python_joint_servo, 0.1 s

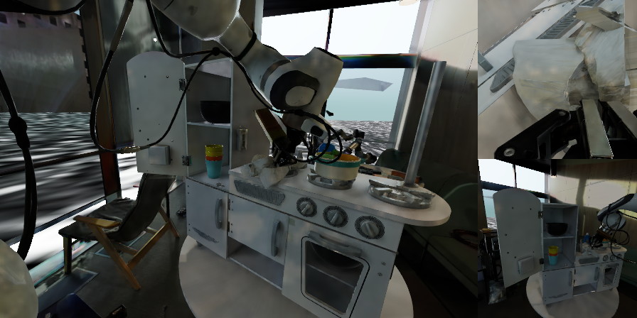R joints 3 5 -22 -111 35 122 6, 619 -109 487, 31 38 -87, 61 62 49, 10. Camera 20 -301 660, 85 47 -24, 49 -87 3
arm.servo_j([0.048, 0.082, -0.387, -1.938, 0.604, 2.130, 0.106])
arm.gripper.move(0.010)

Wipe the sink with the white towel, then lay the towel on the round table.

arm.servo_j([0.028, 0.076, -0.398, -1.895, 0.595, 2.096, 0.089])
arm.gripper.move(0.000)
